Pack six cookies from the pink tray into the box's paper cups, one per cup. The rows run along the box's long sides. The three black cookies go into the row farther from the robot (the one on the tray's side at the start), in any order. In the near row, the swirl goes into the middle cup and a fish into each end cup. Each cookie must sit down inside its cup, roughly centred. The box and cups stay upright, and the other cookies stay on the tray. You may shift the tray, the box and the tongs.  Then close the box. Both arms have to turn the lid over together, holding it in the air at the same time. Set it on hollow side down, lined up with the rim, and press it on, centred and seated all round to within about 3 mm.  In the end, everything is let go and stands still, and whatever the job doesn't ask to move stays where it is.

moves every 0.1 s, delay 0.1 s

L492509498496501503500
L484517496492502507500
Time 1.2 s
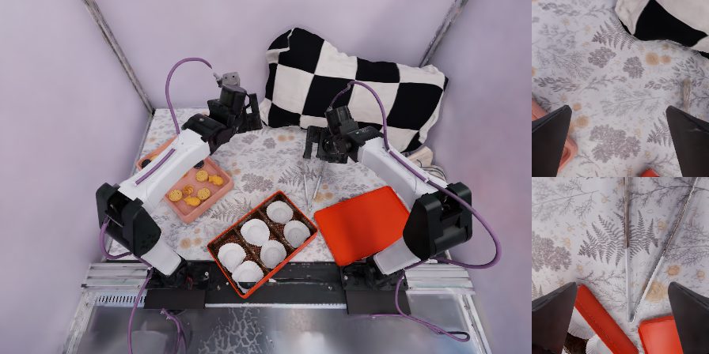C559 R541675373479580556597525500089 L480646389509552585599483500088

L466533495485503511490
L450546495479503515490
L441555495474504515486
L439560493472505515492
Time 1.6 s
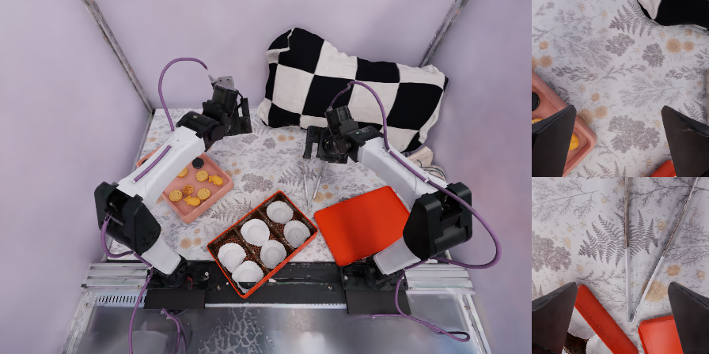C559 R541675373479580556597525500089 L470653389505562578600491501078

L441559491471506511488
L442555490472507509492
L444554491472506505489
L446553492472506502493
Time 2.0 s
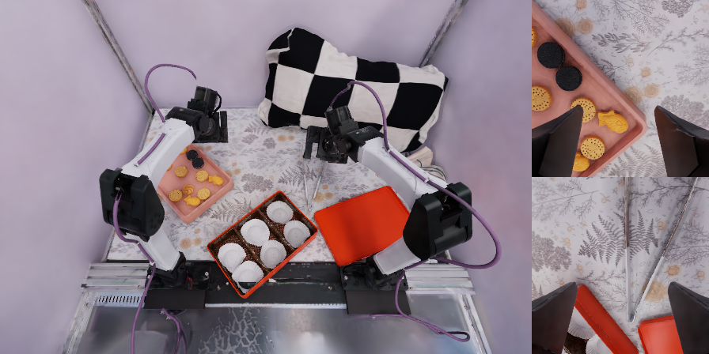C559 R541675373479580556597525500089 L450671389497581558600503502065

L451553495474505499493
L457551499476505496500
L469540501483504495500
L478530503488503495500
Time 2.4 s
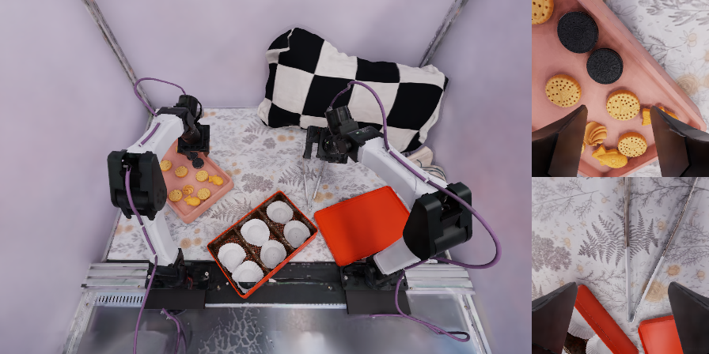C559 R541675373479580556597525500089 L433690387496594533600504502058

L491512502494503496500
L499498504498503497500
L502491504501502498500
L502491504
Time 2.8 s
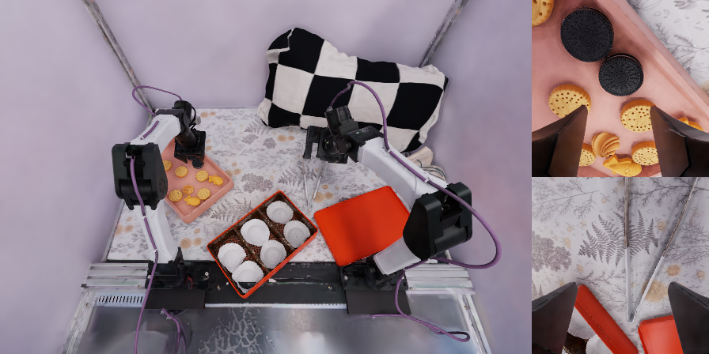C559 R541675373479580556597525500089 L429698387498597525600502501058

L501493502
L501493502
L501493502
L500494502
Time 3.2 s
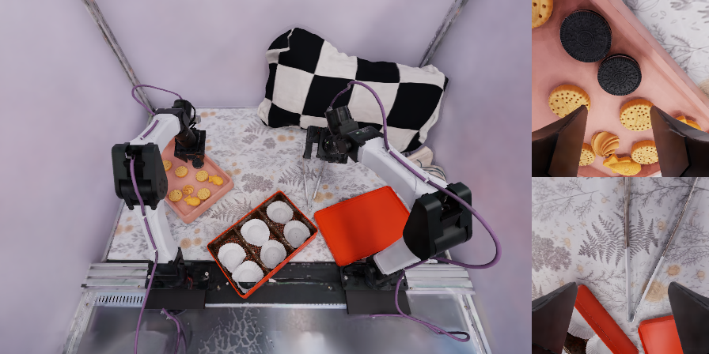C559 R541675373479580556597525500089 L429697387499597525600501500058

L500496501
hold
hold
hold
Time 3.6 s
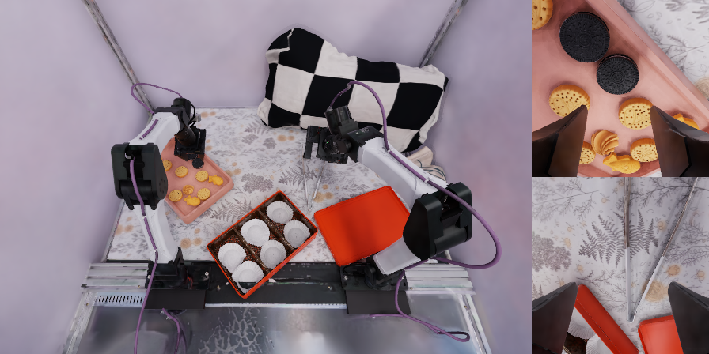C559 R541675373479580556597525500089 L429696388500597526600500499058

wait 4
L499504503
L499509505
L499515506
L499522507
L499526508
L499529506
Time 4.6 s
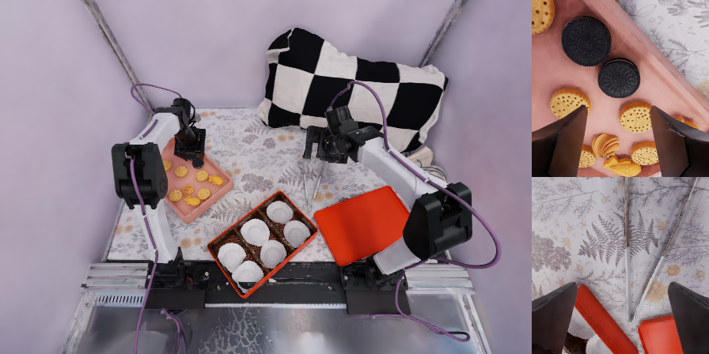C559 R541675373479580556597525500089 L429697389500596527600500500058

L500530503
L500531501
L500528499
L500525498
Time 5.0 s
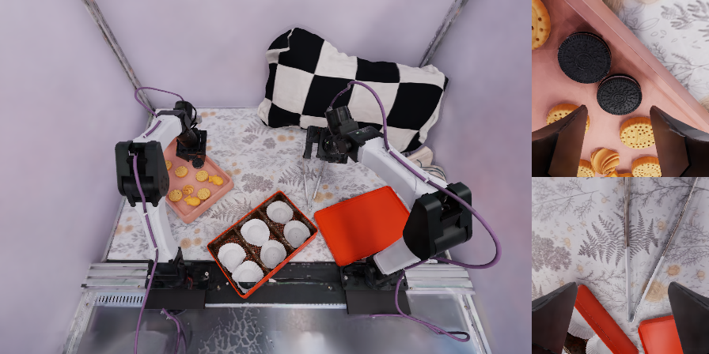C559 R541675373479580556597525500089 L429702391500596527600500500058

L500520498
L500517497
L500516497
L500516496497500500500
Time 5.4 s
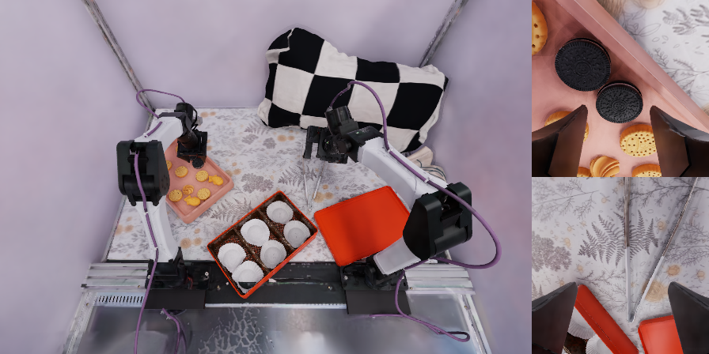C559 R541675373479580556597525500089 L429703392500596528600500500058

L500516495497500500500
L500516495497500500500
L500514495497500500500
L500509497
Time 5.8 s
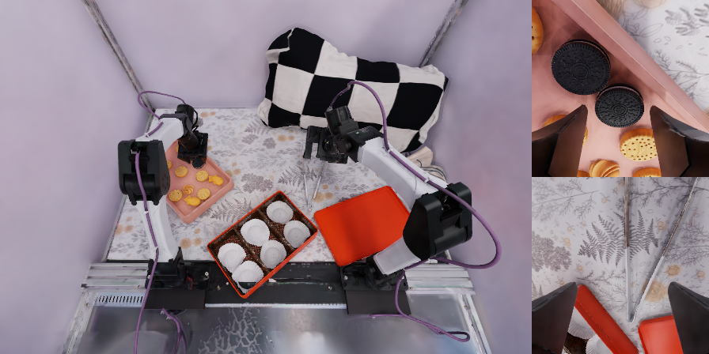C559 R541675373479580556597525500089 L429706391500596526600500500058

L500503500
hold
hold
hold
L500499501500500500471
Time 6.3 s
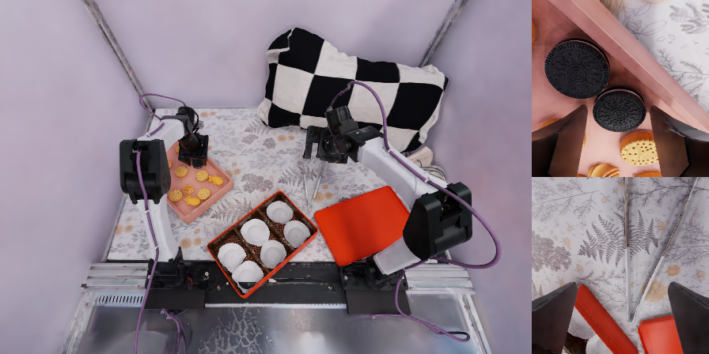C559 R541675373479580556597525500089 L429707390500597525600500500058

L500499501500500500471
L500499500500500500479
L500499500500500500485
L500499500500500501485
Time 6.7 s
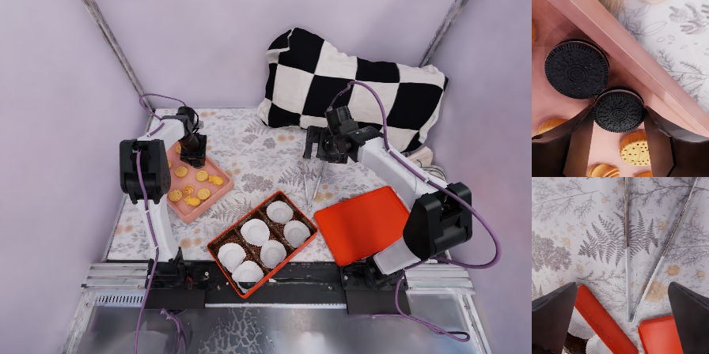C559 R541675373479580556597525500089 L429707390500597525600500500044

L500499500500500500485
L500492495499500500490
L500485490497501501490
L504466480498504501490
L508447470498506501490
L518439454501511500490
L527438443504515500490
L537459426503518500490
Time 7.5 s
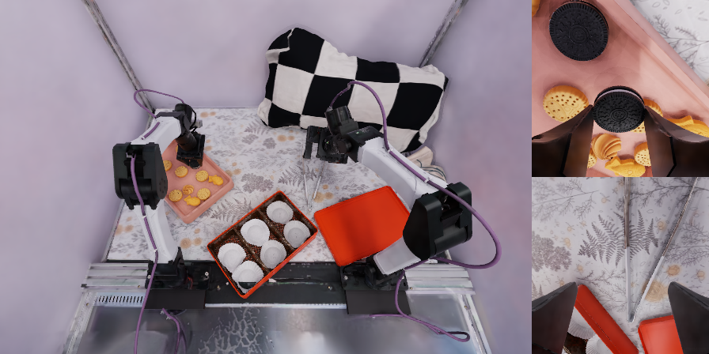C559 R541675373479580556597525500089 L430698383500597524600501496044

L542479419500518500490
L541494416498517500490
L538497419499516499490
L537496422500515499490
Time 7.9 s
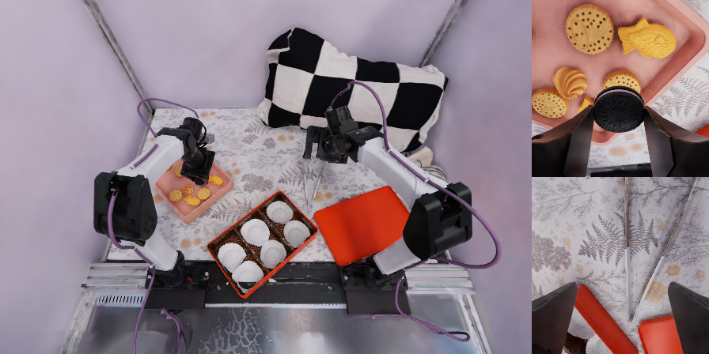C559 R541675373479580556597525500089 L442691358504597522597501477044

L536495423501513499490
L536496422501511499490
L533498419500510500490
L531500420499508500490
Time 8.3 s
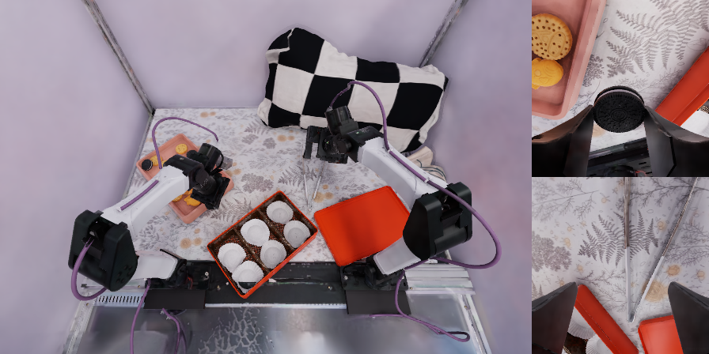C559 R541675373479580556597525500089 L454690334511597523591500458044

L528501423500507500490
L525506429500506501490
L523510433500506501490
L514512448500504502490
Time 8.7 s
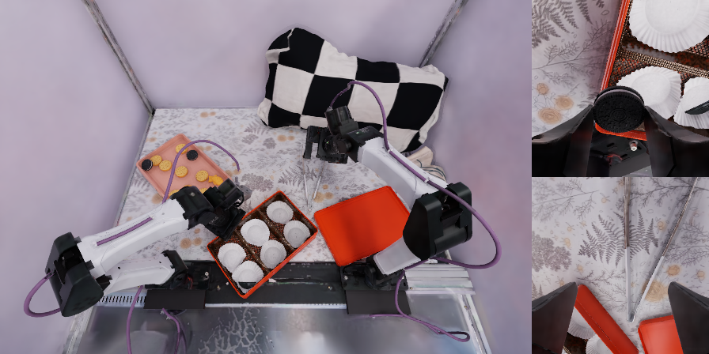C559 R541675373479580556597525500089 L467690310518596520581498441044

L507512462500503503490
L500508482501498502490
L498504494502496501490
L497502500502495501490
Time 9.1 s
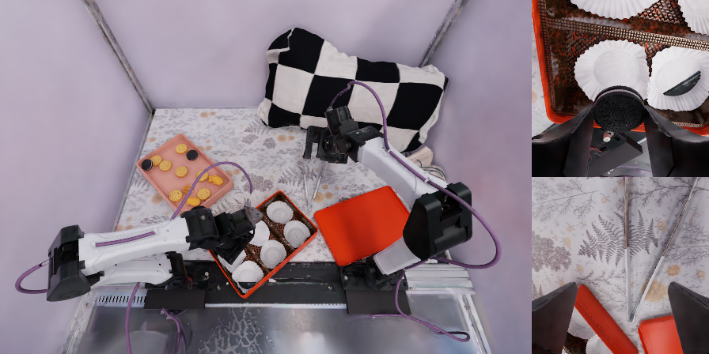C559 R541675373479580556597525500089 L471693298518597517575498434044

L496501502503496501490
L496501501503497501490
L496501501503498501490
L497501501
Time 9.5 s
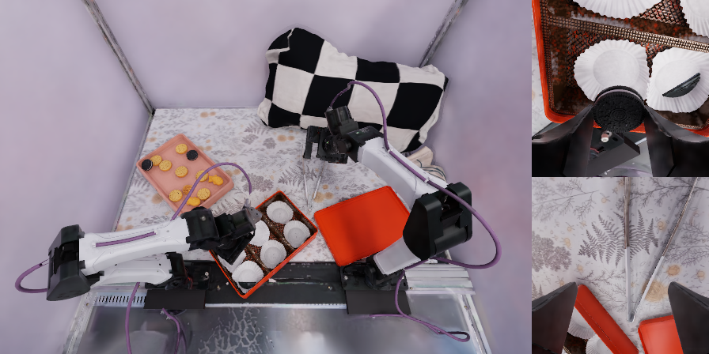C559 R541675373479580556597525500089 L470694298517597518577498436044

L498500501
hold
hold
hold
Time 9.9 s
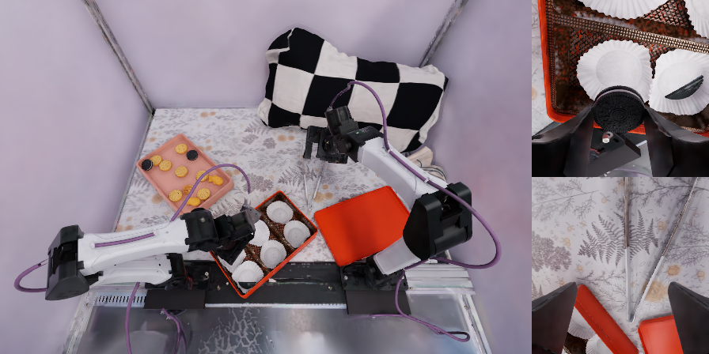C559 R541675373479580556597525500089 L470694298517597520578500437044

hold
hold
L502506500500500499490
L505511501500501498490
L506521502
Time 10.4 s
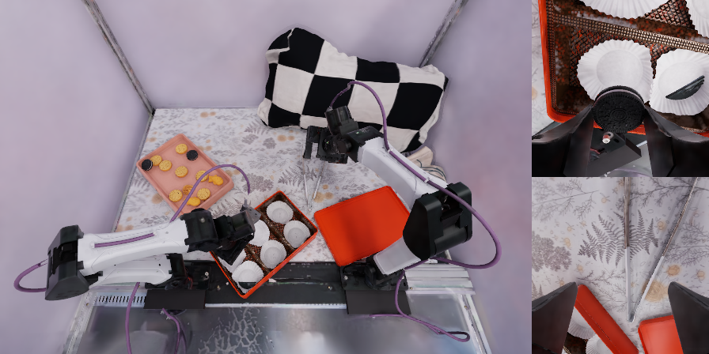C559 R541675373479580556597525500089 L469695298516597520578500437044

L509527502500501497490
L509529502
L509528502
L509523502500501497490
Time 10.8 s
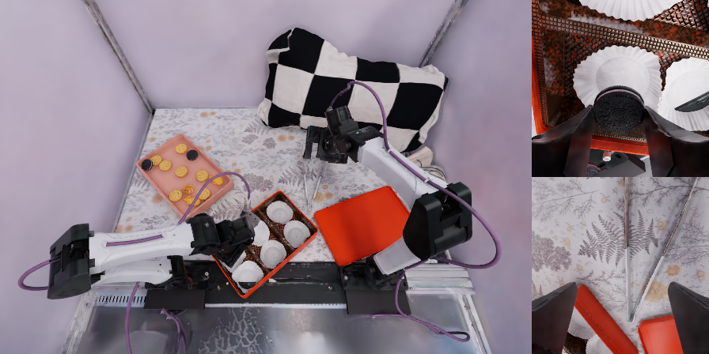C559 R541675373479580556597525500089 L468704298515597520578501437044

L509520502500501497490
L507516501
L505512500500500499490
L505507500
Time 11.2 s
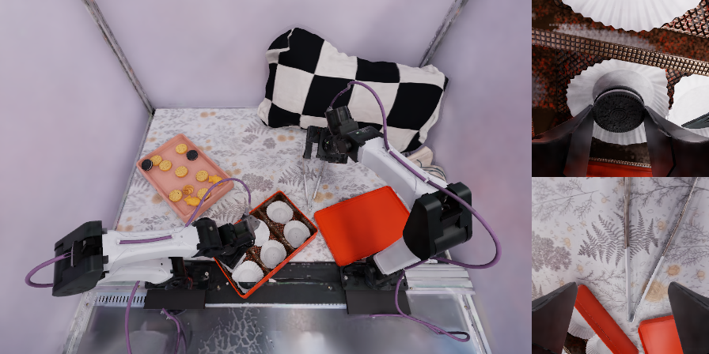C559 R541675373479580556597525500089 L468709298515597520578501437044

L506503500
L505502501
L503502501
L503502501
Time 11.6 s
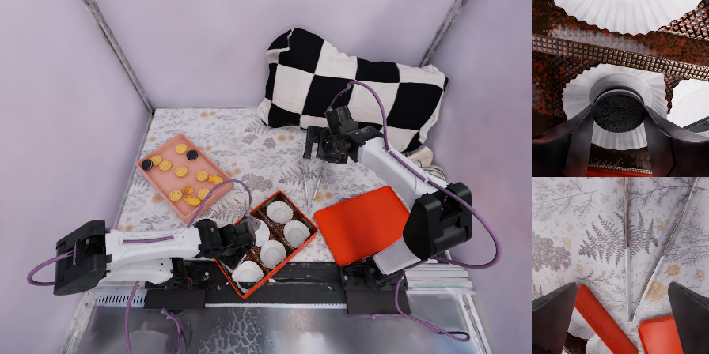C559 R541675373479580556597525500089 L469710298516597520578500437044

L503502501
L502501501
hold
hold
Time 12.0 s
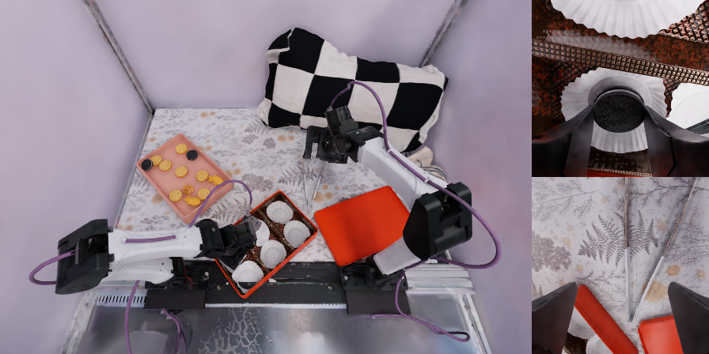C559 R541675373479580556597525500089 L469710298516597520578500437044

hold
L501499500500500500514
L501499500500500500509
L501499500500500500507
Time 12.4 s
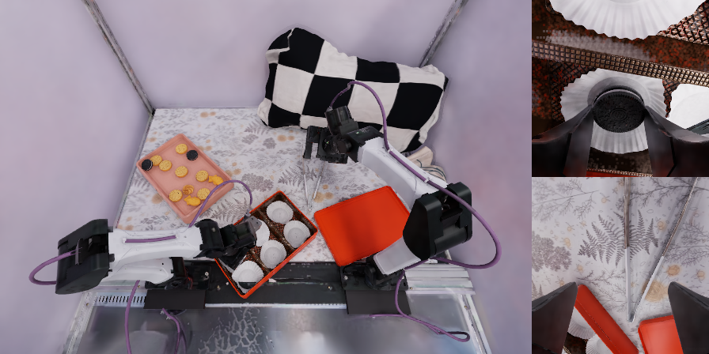C559 R541675373479580556597525500089 L470710298516597520578500437054

hold
hold
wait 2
L493489498499500503500
L486479495497500506500
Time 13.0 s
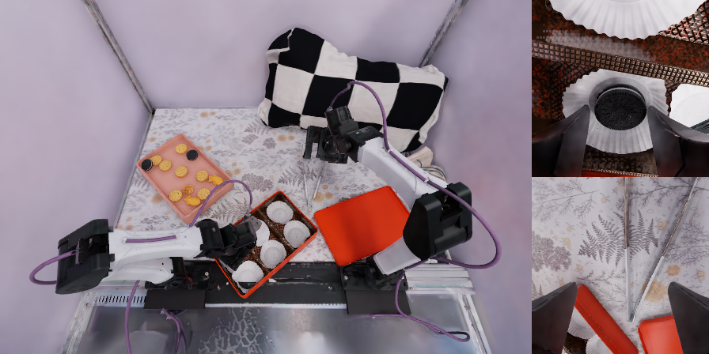C559 R541675373479580556597525500089 L469711298515597520578500437053

L488452496498500505500
L492429498
L489436521500499499500
L479456541500498500500
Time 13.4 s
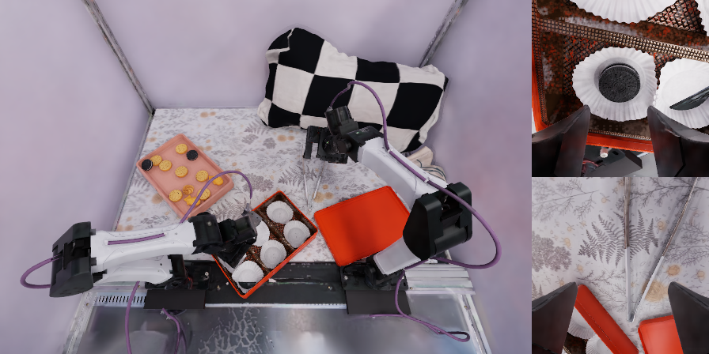C559 R541675373479580556597525500089 L471697298516597520578500437053

L461485557498495503500
L459497560497497504500
L464498565497499502500
L468497571499499499500
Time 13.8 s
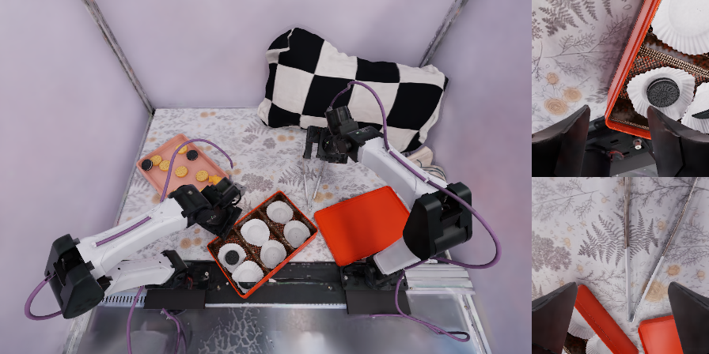C559 R541675373479580556597525500089 L458690319509597522588503453053

L470496577501498497500
L470496580502497496500
L470495580502497496500
L469496580502496496500
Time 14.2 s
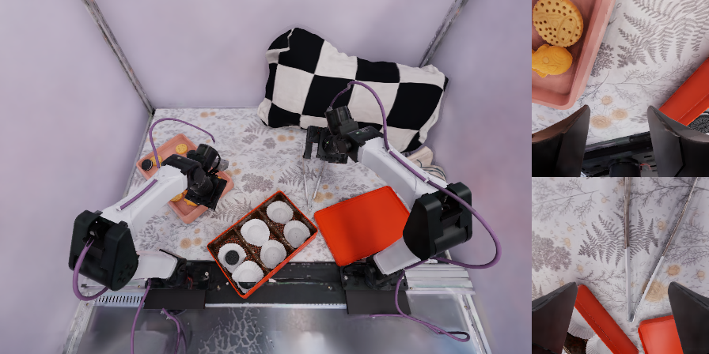C559 R541675373479580556597525500089 L447691339505598520593503463053

L468496579502495497500
L467496578502494497500
L467496577502493497500
L466497575502492496500
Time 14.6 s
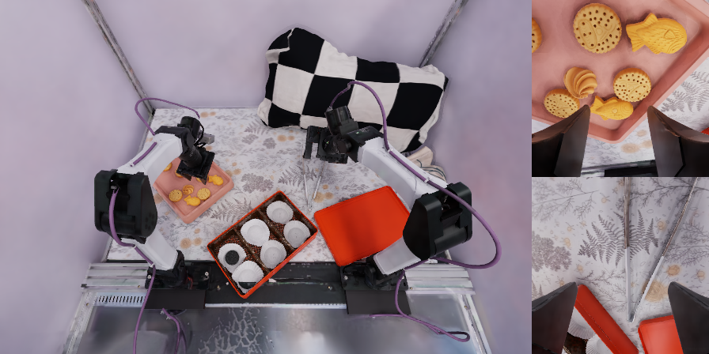C559 R541675373479580556597525500089 L436691365503598521597503474053

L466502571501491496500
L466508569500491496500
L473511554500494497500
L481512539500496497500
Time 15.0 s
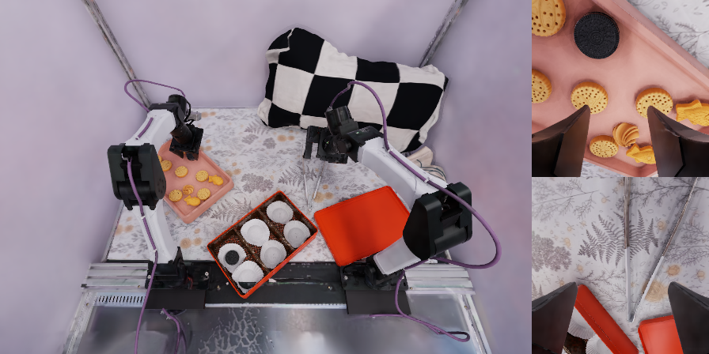C559 R541675373479580556597525500089 L423694394500597526599503487053

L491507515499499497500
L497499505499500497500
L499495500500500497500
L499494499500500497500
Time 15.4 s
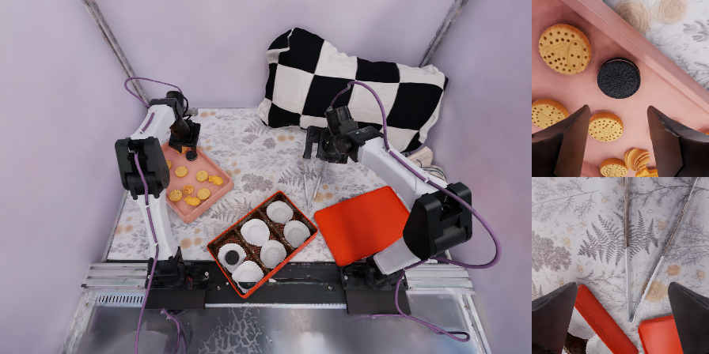C559 R541675373479580556597525500089 L421697398500597525599503489053

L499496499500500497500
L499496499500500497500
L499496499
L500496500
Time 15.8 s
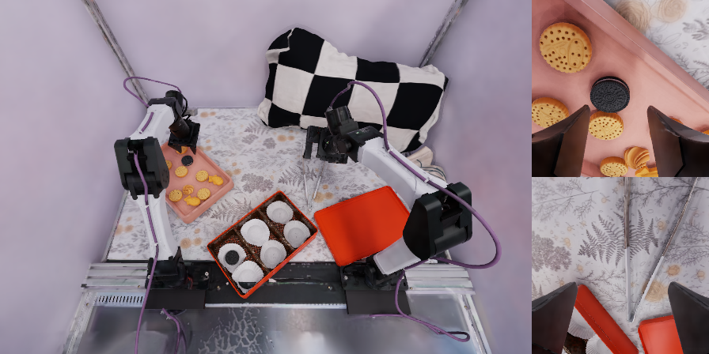C559 R541675373479580556597525500089 L421696397501597525599502489053

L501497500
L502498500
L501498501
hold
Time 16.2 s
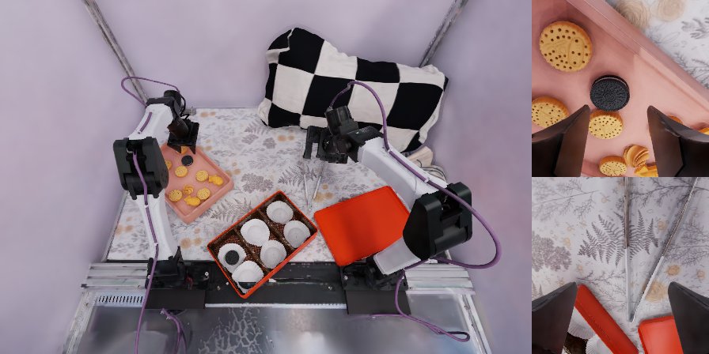C559 R541675373479580556597525500089 L421696397502597525599500489053

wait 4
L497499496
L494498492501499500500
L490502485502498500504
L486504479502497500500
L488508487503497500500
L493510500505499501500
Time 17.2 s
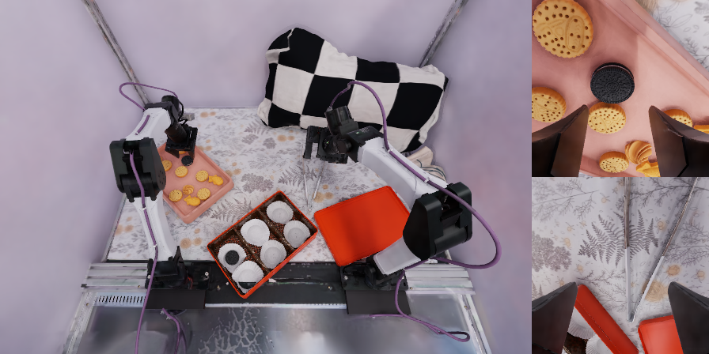C559 R541675373479580556597525500089 L419698392502598522600500491056

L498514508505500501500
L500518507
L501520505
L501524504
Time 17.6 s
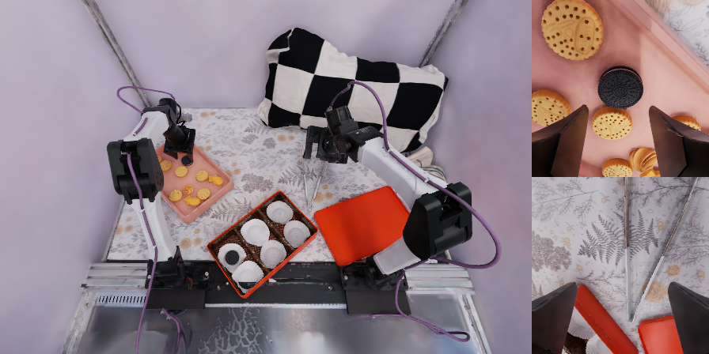C559 R541675373479580556597525500089 L417700393502596526600500492056

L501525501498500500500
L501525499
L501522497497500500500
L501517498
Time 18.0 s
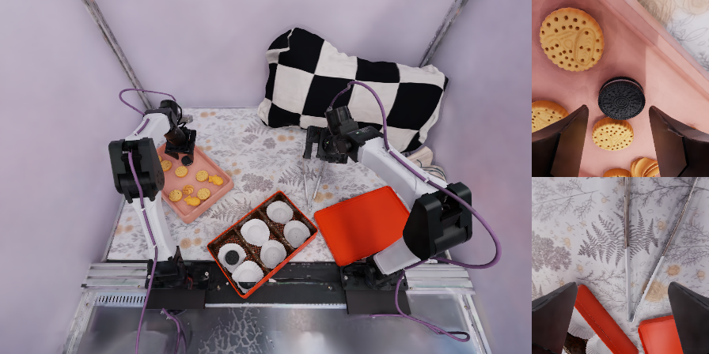C559 R541675373479580556597525500089 L417703394502596526600500492056

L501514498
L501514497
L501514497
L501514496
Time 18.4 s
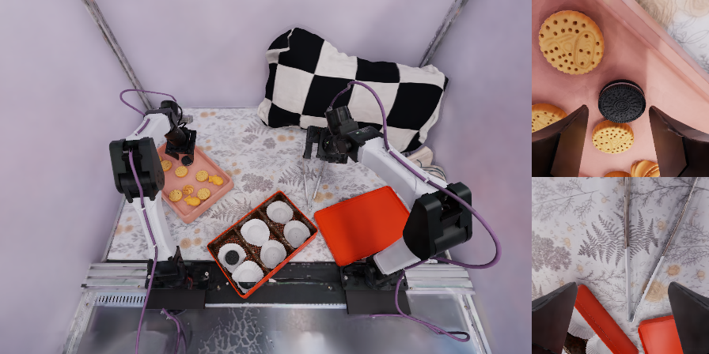C559 R541675373479580556597525500089 L417704395502596527600500492056

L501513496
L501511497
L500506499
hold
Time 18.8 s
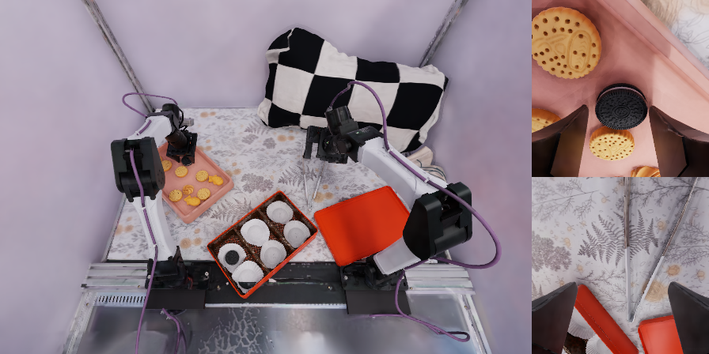C559 R541675373479580556597525500089 L417707393502597525600500492056

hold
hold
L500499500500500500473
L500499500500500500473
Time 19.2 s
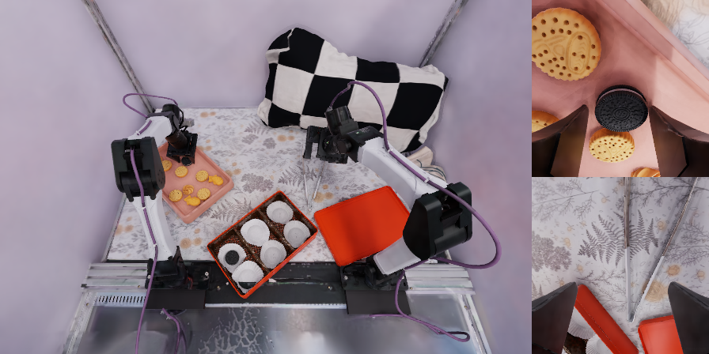C559 R541675373479580556597525500089 L417707394502597525600500492049

L500499500500500500480
L500499500500500500485
L500499499500500500485
L500499499500500500485
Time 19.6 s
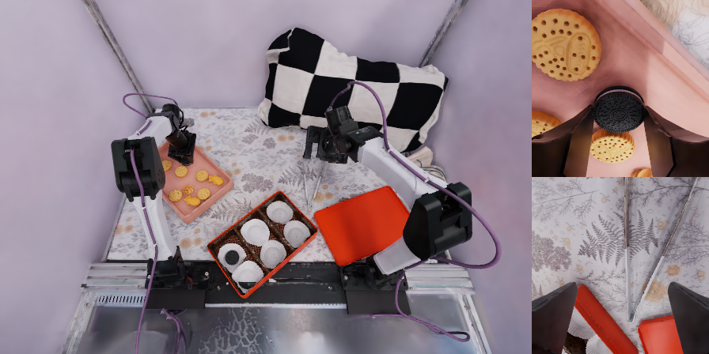C559 R541675373479580556597525500089 L417707394502597525600500492044

L500492494498500500490
L500485489
L506465480497502501490
L512446473497504501490
L529439462500508502490
L544438456503512503490
L556456445503514504490
